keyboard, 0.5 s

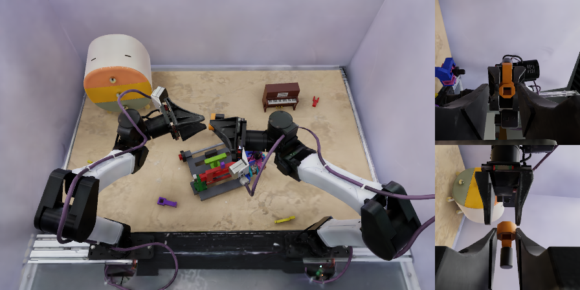R -6 678 433, -99 8 10, -9 -100 -4, 22. L -47 686 460, 92 -7 39, -8 -100 1, 36. Camera 966, 0 87 49, 100 0 0

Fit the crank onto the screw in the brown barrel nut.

R> x22 L> d13 r1 w6 q1 x1
